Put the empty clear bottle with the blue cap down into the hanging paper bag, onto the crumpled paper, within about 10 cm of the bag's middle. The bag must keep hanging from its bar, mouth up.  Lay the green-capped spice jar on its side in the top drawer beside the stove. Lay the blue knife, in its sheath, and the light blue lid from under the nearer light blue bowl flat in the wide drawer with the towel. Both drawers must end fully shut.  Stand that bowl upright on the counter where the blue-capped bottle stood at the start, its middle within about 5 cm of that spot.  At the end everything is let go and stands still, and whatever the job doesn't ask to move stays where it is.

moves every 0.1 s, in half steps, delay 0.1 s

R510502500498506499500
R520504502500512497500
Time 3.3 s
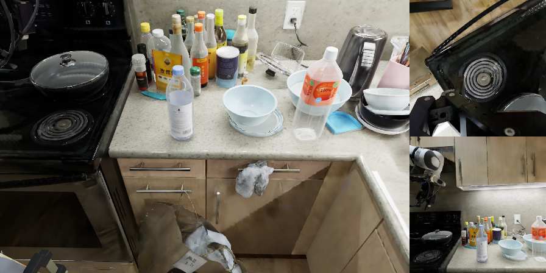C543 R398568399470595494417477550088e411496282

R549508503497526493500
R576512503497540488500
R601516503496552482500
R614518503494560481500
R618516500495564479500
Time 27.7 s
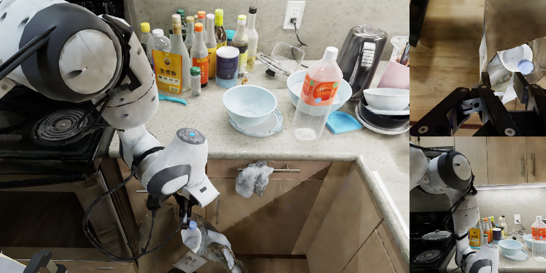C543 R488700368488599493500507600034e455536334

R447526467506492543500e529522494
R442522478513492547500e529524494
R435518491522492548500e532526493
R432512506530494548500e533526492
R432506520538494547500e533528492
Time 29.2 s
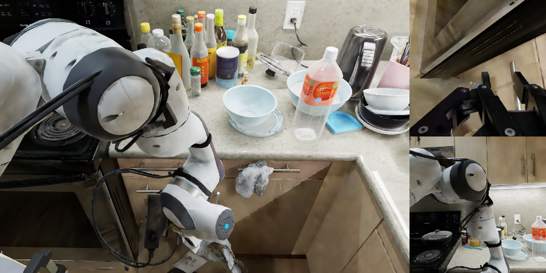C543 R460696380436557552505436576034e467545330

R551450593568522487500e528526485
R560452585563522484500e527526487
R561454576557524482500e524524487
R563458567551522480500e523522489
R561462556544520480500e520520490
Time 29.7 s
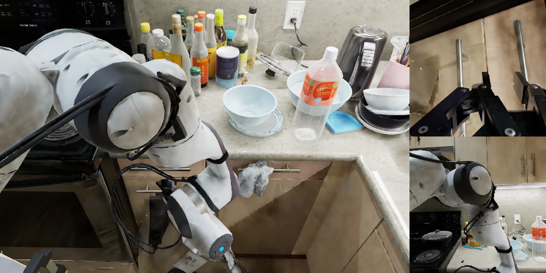C543 R469686396450535579506410544034e471548328

R555468547537518482500e519520491
R546474538530516485500e516518492
R535482530524512490500e515516493
R524488522516508494500e511514495
R517492517512506497500
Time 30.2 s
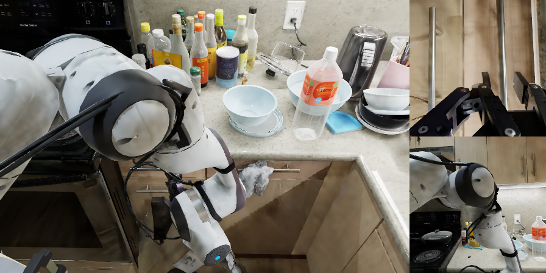C543 R475682400458527587502405531034e472549327

R516494516510506497500
R514494515510504497500
R514494515508504499500
R512496511508504499500
R507498507506502499500
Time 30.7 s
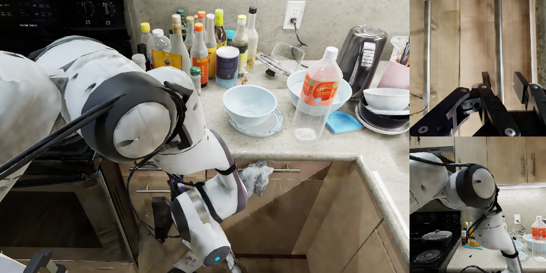C543 R476682402459525588501404528034e472550327

R504500505
hold
hold
hold
hold
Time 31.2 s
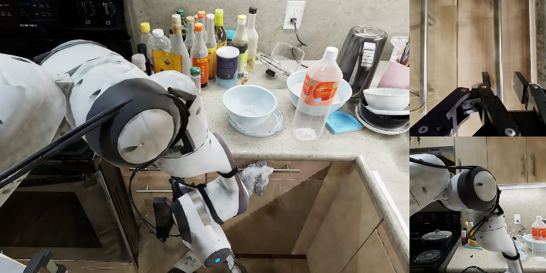C543 R477682403460523589501403526034e473551327

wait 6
R494502508
R489506519
R480512538
R476518554
R477524553
R480526545
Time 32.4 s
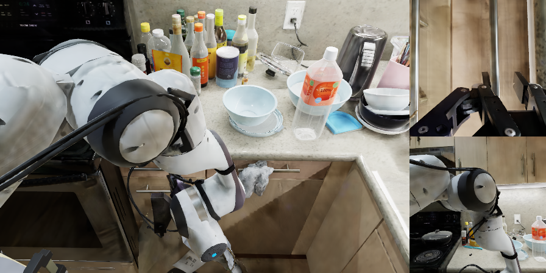C543 R475681407460522589501403524034e473552327

R488524531
R496520519
R500518510
R503516507
R501514506496502499466
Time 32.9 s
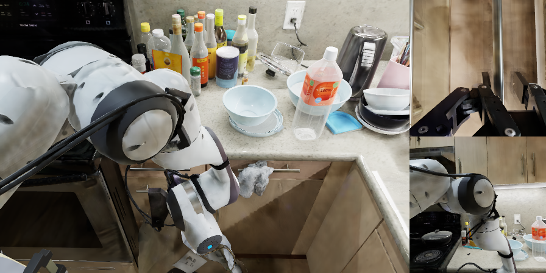C543 R472683412460522589501403524034e471554330

R501514506496502499466
R501512506496502499468
R499510504496500499478
R499508504497500500487
R499506504497500500487
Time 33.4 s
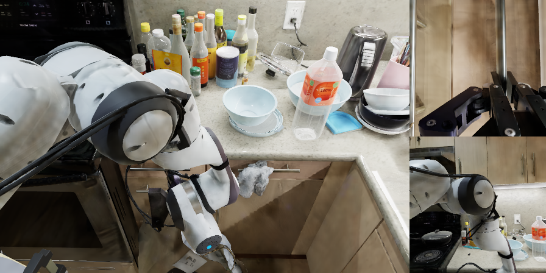C543 R473684412460523589501403525013e471553330

R499506504497500500487
R499506504
R499506504
R499506504
R499506504
R499506492
R498506479
R497508449487500501490
R497508422480500500490
R496508392464500502490
R495508366450500501490
R495508376453498501490
R497508370448498500490
R497508367446500500490
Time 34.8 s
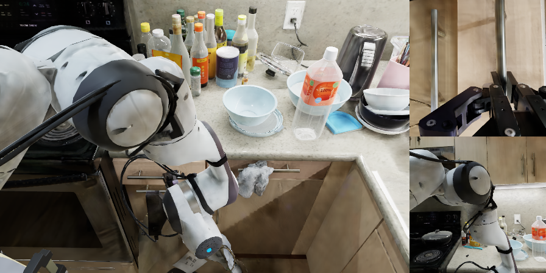C543 R472684400460537584502409541013e468545328

R497508387453500501490
R497508380451500500490
R497508373448500500490
R497508387454500499490
R497508377451500500490
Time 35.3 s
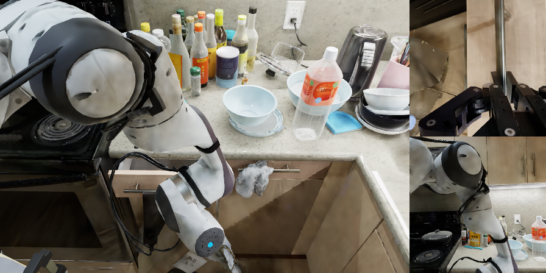C543 R472684387460554574502420559013e463536327

R497508370446500500490
R498508386453500501490
R497508380457500499490
R498508376461500499490
R499508374468500500490
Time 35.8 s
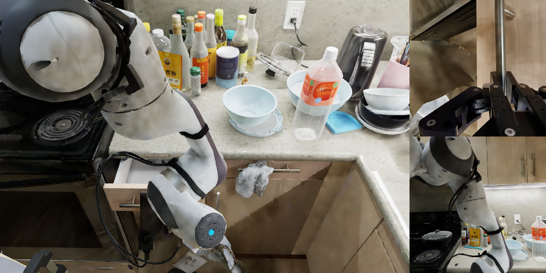C543 R472684373459569560502435576013e458529325

R497506373477500498490
R498506376484502498514
R499506381487500498512
R499506388488500499511
R499502401493498500500
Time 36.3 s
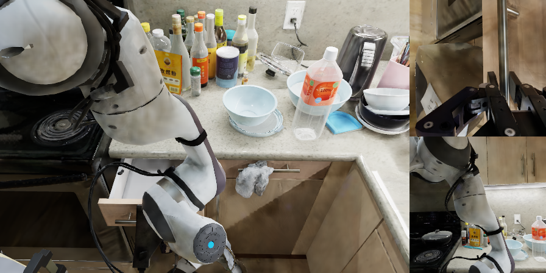C543 R471685359459574554503442581022e457526323

R506484406
R515470403
R527438411495500497500
R535404420493502495500
R523374465485506494500
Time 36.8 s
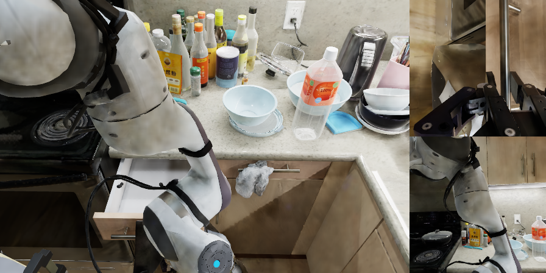C543 R475682345459576550501446584024e455521318

R502352511476506493500
R479352546473506493500
R464358560473504493500
R460382550477504494500
R465404529482504494500
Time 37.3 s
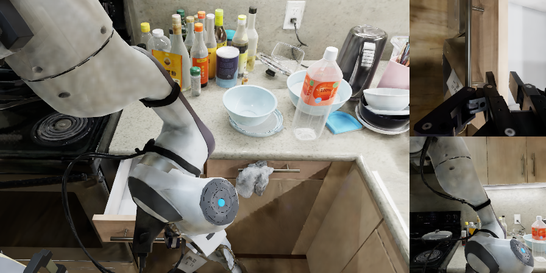C543 R478662351464585539501458591024e442508307

R473434507485504497500
R479454495490504497500
R483474486493504500500
R483484483
R484492481
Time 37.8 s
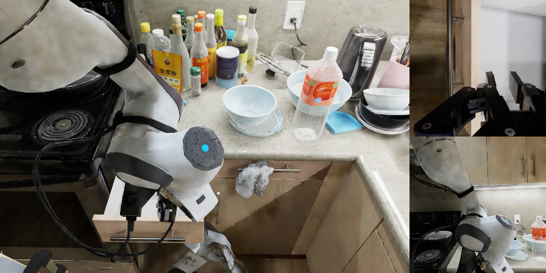C543 R476652356468588534502465594024e434502299

R484492481
R484492484
R484492484
R488492486
R491492491
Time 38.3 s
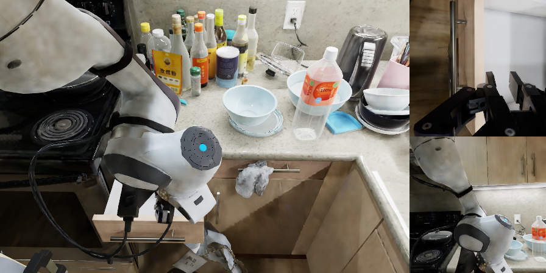C543 R475652355467589533503466594024e433501298

R496494495
hold
hold
hold
R502504501
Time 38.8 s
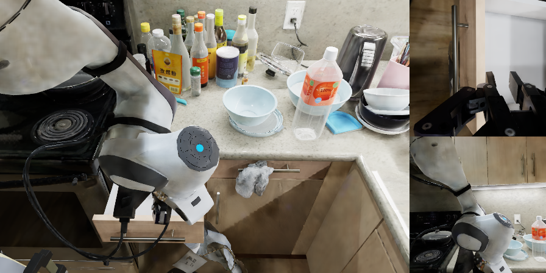C543 R474650354467589533503466594024e432500296

R502504501
R502504501
R502504501
R502504501
R502504501
R502504501
R504500508502494497500
R505496513502488494500
R510484534506472485500
R513474551509458477500
R514464569514446470508
R515456579516440467508
R515452582516436464509
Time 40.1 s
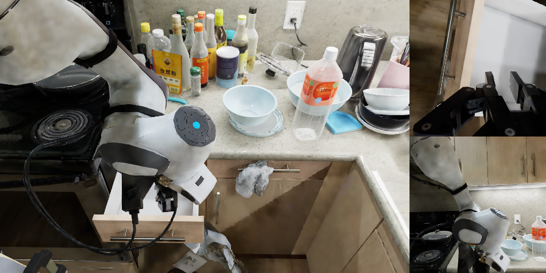C543 R476648361471591529480464591029e431500297

R513450581517434463500
R515450579517434463506
R513450578518434464500
R514450576517434466507
R517452576516434464500
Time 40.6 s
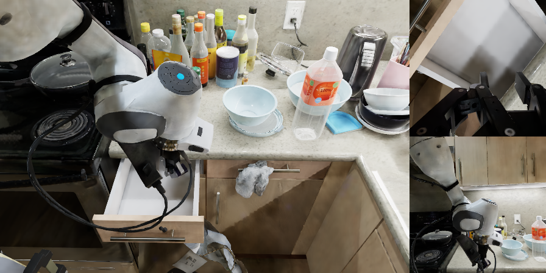C543 R478640376481594528439467572038e428500298

R517452576516434464506
R516452578516432464500
R516454578516432464506
R517454579514432463500
R521460591517432463507
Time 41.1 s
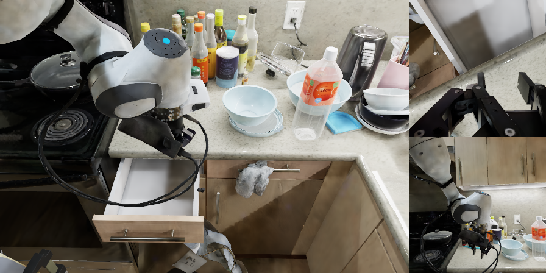C543 R481631390491594531410479538047e427500299

R524466601517432466500
R531480625523436472505
R539494646525440479500
R545510660528446488500
R551522666527452493500
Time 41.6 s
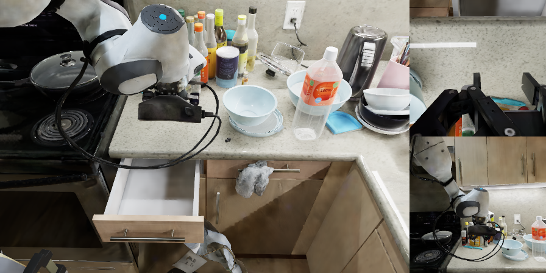C543 R484623410495591542400495498054e428503305

R553530670529456501500
R553530673528460505500
R553530678530462509500
R551530679530464509500
R549534680532468510500
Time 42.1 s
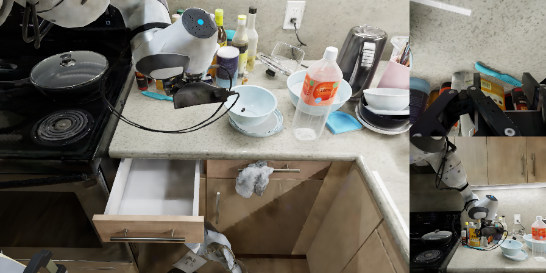C543 R491627437485584552404499473054e438515323

R547540679532472510500
R543544666530480509500
R542546655527484510500
R535540633523490509500
R531534615521492508500
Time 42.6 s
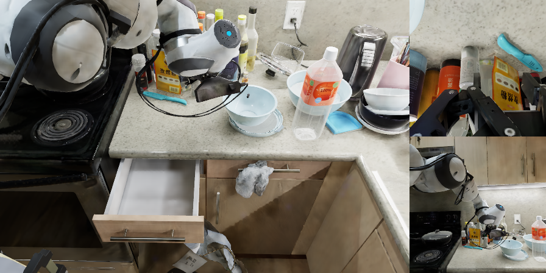C543 R497634464475576560408500461054e449536337

R526520587519496508500
R522510565516496509500
R517500542511498508500
R513494527510498507500
R510490517507498507500
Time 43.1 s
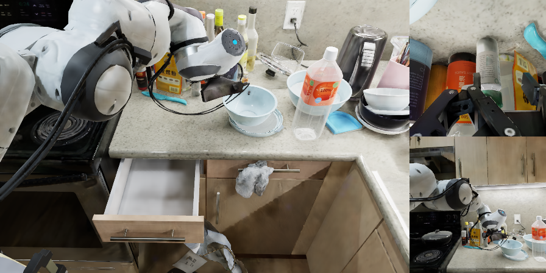C543 R499640476473573563408501460054e453551344

R506490512507498507500
R506492509507498507500
R505494506505498506500
R505496503505498506500
R505496503505498503500
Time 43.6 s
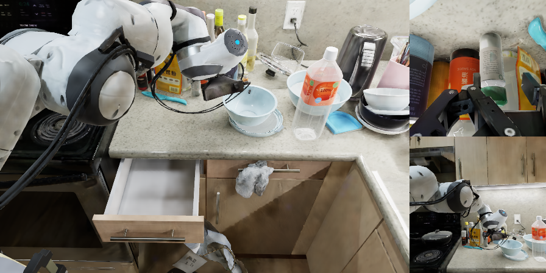C543 R500639477471571565409500460054e454554344

hold
hold
R496500502
R496500499
hold
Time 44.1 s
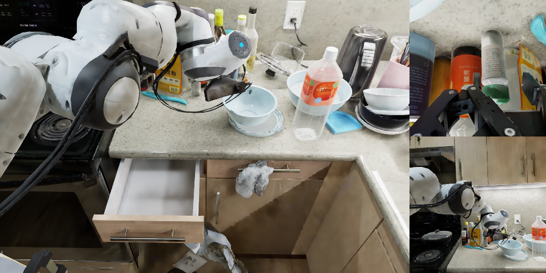C543 R500638478470569566409500459054e455555344

hold
hold
R496508509
R492514519
R485526541
R481538558
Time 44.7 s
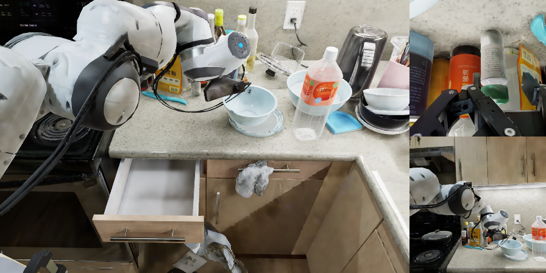C543 R500639479470569566409500458054e455556344

R483538559
R488536551
R497526535
R504516522
R506508512
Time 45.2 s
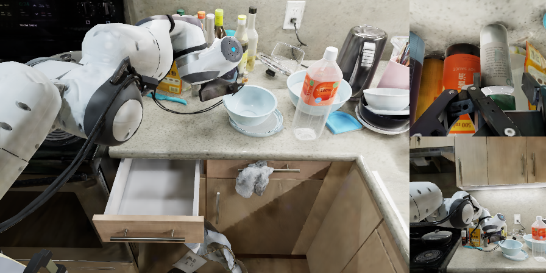C543 R496644487469568567409500458054e453567348

R507506507494502498500
R505504503494502498460
R503504502494502498460
R502506501494502498460
R501506498492502497460
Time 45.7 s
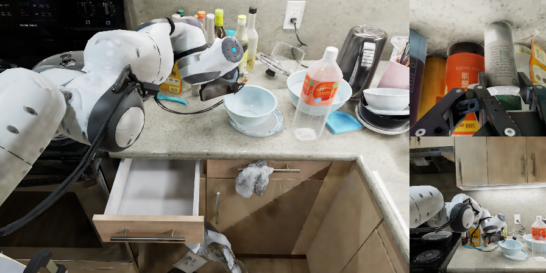C543 R496644488469567567409500458039e453571348

R500506500494502498463
R500506500496500499463
R501506498498500499463
R501506498
R502506497
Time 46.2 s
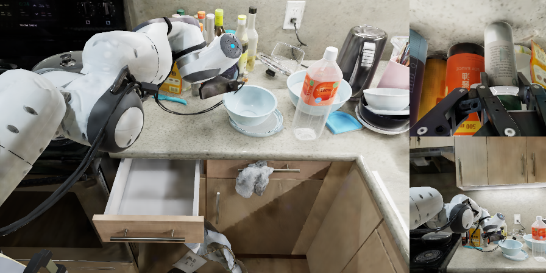C543 R496644488470569566409500459037e453572348

R502506497
R502506497
R502498494
R504490491
R508474481
R511456474
R512446469
R509436470
R501438474
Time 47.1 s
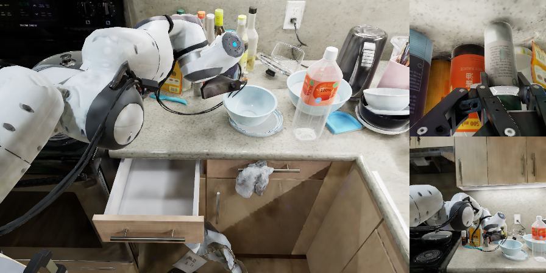C543 R499642487471570565409500460037e453569348

R495446477
R490458480
R489468485
R489472487
R491474489
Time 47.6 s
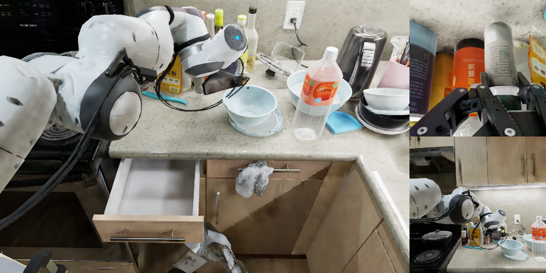C543 R500638485471570565408500460037e454564347

R491472491
R491470491
R491472491
R493484490
R493498490
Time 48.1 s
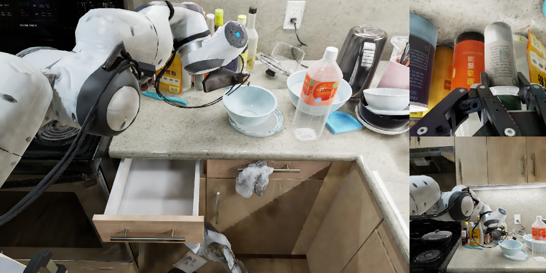C543 R500634485471569566409501459037e453561346

R493510493
R495512497
R497510500
R501504506
R503498507
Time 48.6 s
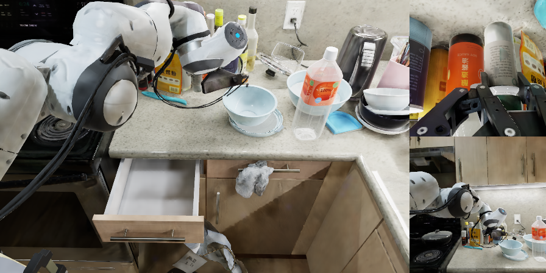C543 R498635483470570565409499458037e453558346

R505498506
R505498506
R504498505
R504498505
R504498505
R502500504
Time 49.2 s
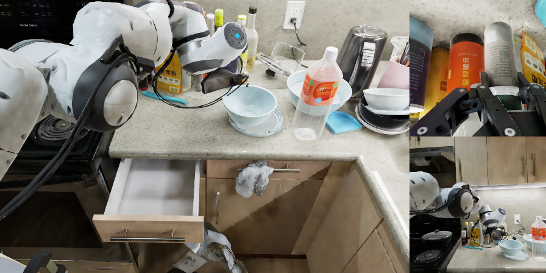C543 R498635483470569566409500459037e453558346

R502500504
R500502503
R500504503
R500504503
R500504503
R501500488
R499492474
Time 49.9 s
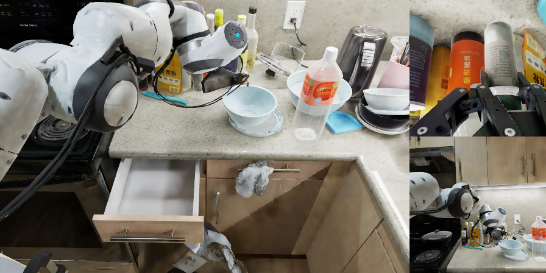C543 R499634483470569566409500459037e453558345

R497478436496502502490
R490464400495502504490
R477462373483514510490
R461464354470526518490
R446478356458536524490
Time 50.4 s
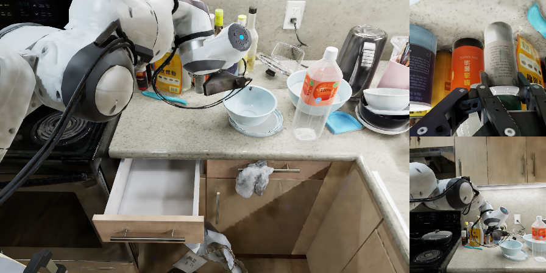C543 R500632475471570566407496463037e453549342

R441494359451544527490
R442504365447546529490
R445510367446548528490
R450510371446548528490
R451508372445548529490
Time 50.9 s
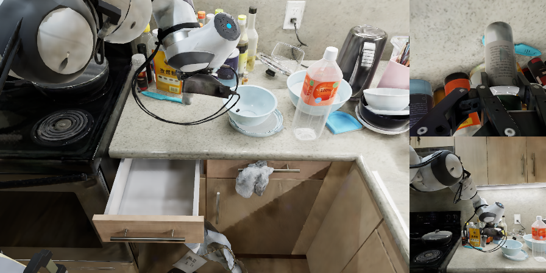C543 R492632458472580553404472491037e446532337

R451504372446548530490
R453502373446550530490
R454502376448550532490
R454500376448550532490
R452500377448550532490
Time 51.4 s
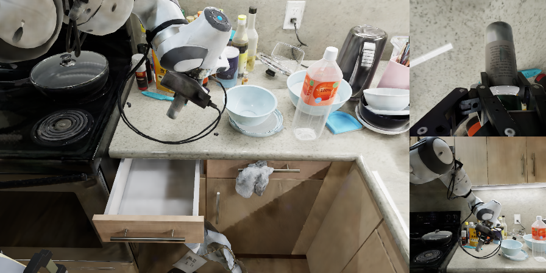C543 R485635442469588536415457530037e440525334

R454500379448548532490
R453500380448548532490
R453498380448548532490
R453498383446550530490
R453498383447550529490
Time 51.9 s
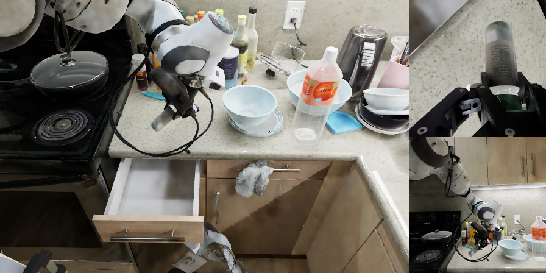C543 R478638425458589520438456565037e438522332

R452496385447550529490
R450496384446550530490
R450494384448550532490
R452494385448548532490
R451494386448550532490
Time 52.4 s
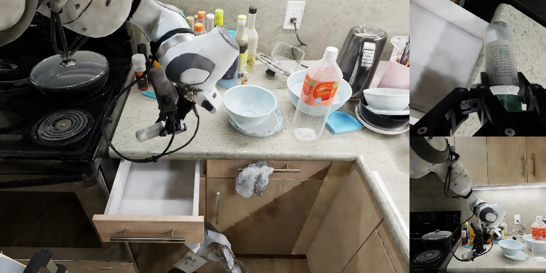C543 R471641409445583507469471591037e438520330

R449492390448550532490
R454524393456546527490
R457552395463540525490
R467588405474530519490
R478614418483520513490
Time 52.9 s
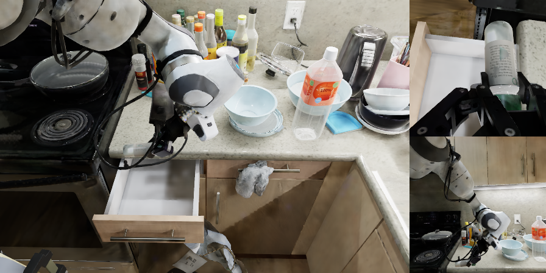C543 R464647393434575501496494600037e439521330

R487628439490512507490
R493632455495506504490
R493622473
R497610483
R500596493
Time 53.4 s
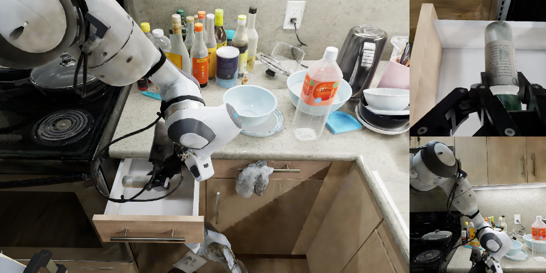C543 R462671383431572501501500600037e443531337

R505588496
R507568497
R508552499
R508532499
R508516499
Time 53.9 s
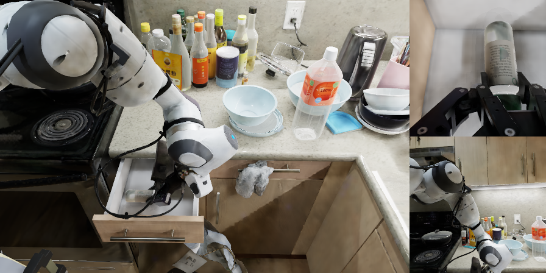C543 R461687383431572500501500600037e446542343

R507504497
R505498496
R503496495500504500517
R502494494500504500517
R502496494500504500517
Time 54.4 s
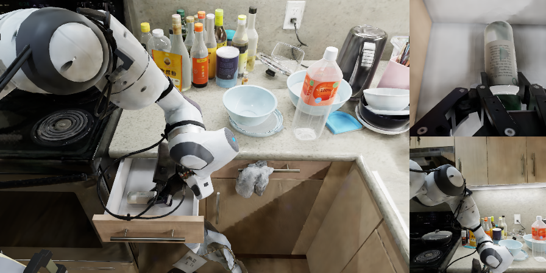C543 R462689384431572501501500600040e447544344

R500496493500504500511
R497496493
R496496495
R495494497
R495494497
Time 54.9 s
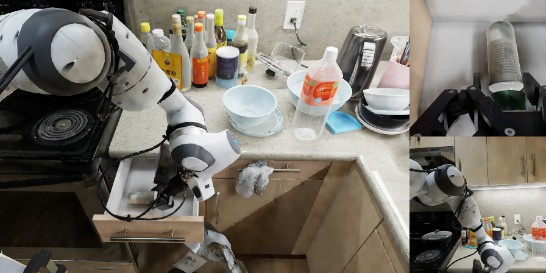C543 R462689383431572502503500600054e447544343

R497494498
R498494499
R500496500
hold
hold
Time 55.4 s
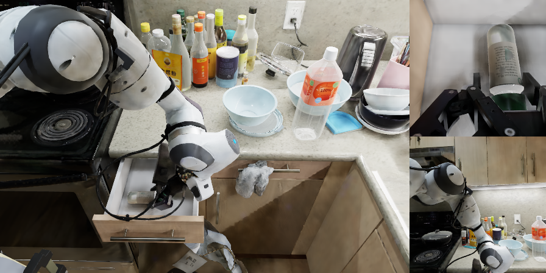C543 R462688383431572502503500600054e447543343

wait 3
R506488499
R510476500
R522438493500500497500
R533404484502500494500
R537372462504500483500
R531350443507500476500
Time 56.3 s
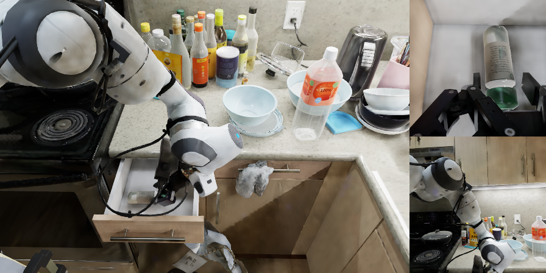C543 R466681383433574504504498600054e446537340

R532360414516500467491
R534378394524502463491
R546420373533502467478
R559456363539502473485
R573484363542504479471
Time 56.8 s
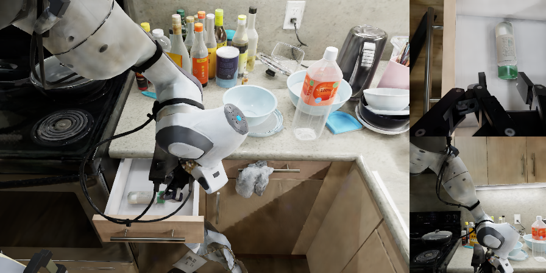C543 R477662369450585516504484599038e440516324

R585498371544506480481
R589524389548506480472
R588546408552506478479
R571576445548504480486
R551604477543502484495
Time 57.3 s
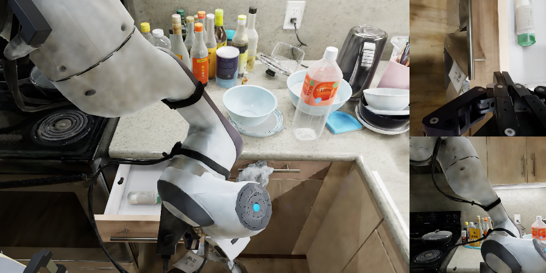C543 R491664346464582544505454589003e447513313

R534622507538500488500
R529632525534498490500
R527608544527498493500
R528582557523498495500
R529548563520498497500
